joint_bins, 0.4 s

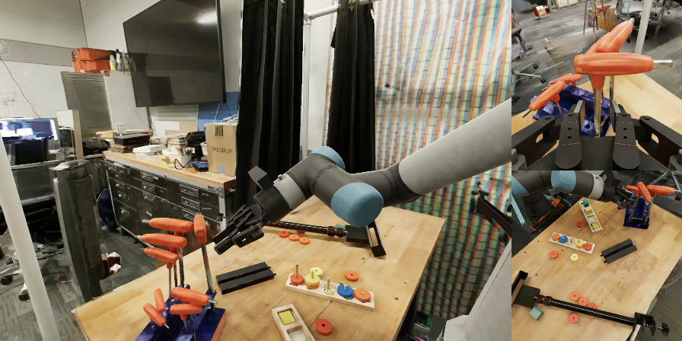R joints -202 -99 137 -140 -34 -72, 471 175 194, 43 73 -54, 85 -53 -4, 31. Camera 84 462 465, 68 -69 -24, -71 -70 -2

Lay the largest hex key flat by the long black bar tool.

141 146 129 88 124 152 92
